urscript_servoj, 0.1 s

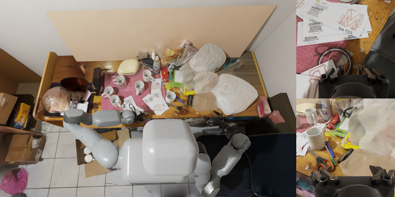R joints 84 -73 -86 116 3 -28 -80, 300 -448 176, 74 32 -59, 41 -91 2, 89. L joints -12 -39 89 -118 -75 30 -21, 333 56 24, 26 -43 -86, -85 -52 0, 32. Camera 14 16 1320, 35 1 -94, -2 -100 -2
servoj([1.4635, -1.2683, -1.5067, 2.0243, 0.0572, -0.4969, -1.3930]) # right
rq_move(0) # right
servoj([-0.2024, -0.6774, 1.5454, -2.0517, -1.3030, 0.5189, -0.3615]) # left
rq_move(165) # left

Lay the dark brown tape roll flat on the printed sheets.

servoj([-0.2234, -0.7012, 1.5833, -2.0368, -1.3225, 0.4888, -0.3677]) # left
rq_move(166) # left
